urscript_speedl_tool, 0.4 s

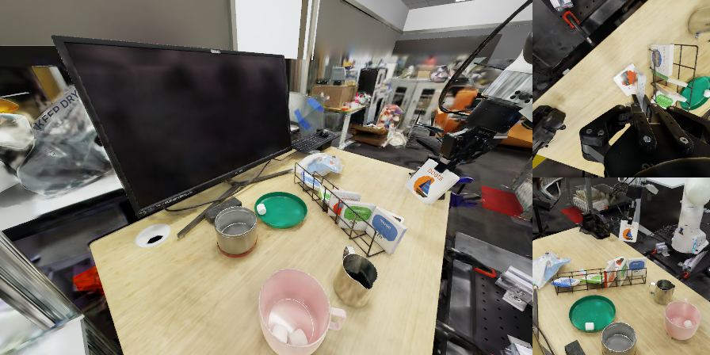R 468 220 430, -24 97 8, -96 -23 -14, 12. Camera 444, 1 51 86, 100 -1 0

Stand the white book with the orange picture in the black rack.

speedl(in_tool([0.032, 0.142, 0.018, 0.22, 0.09, -0.19]), a=5)
rq_move(254)
